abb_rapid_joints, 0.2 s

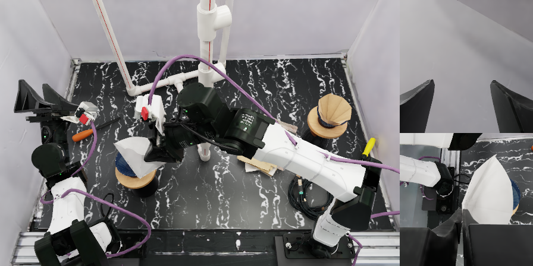R joints 64 95 102 -33 -28 -5, 135 153 352, -8 92 -39, 99 4 -12, 0. L joints 26 58 26 65 18 63, 303 432 390, 85 8 53, 53 -25 -81, 69. Camera -171 20 976, 50 2 -86, 1 -100 -2
T_ROB_R: MoveAbsJ [63.7,95.2,101.9,-32.9,-28.4,-4.7], vmax, fine, tool0;
T_ROB_R: g_MoveTo 0.2;
T_ROB_L: MoveAbsJ [25.9,58.0,25.6,65.3,17.9,62.9], vmax, fine, tool0;
T_ROB_L: g_MoveTo 69.1;

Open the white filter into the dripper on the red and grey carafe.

T_ROB_R: MoveAbsJ [68.6,104.3,117.0,-44.1,-15.6,-15.0], vmax, fine, tool0;
T_ROB_R: g_MoveTo 0.0;
T_ROB_L: MoveAbsJ [26.3,57.8,27.6,64.3,17.9,64.1], vmax, fine, tool0;
T_ROB_L: g_MoveTo 70.3;
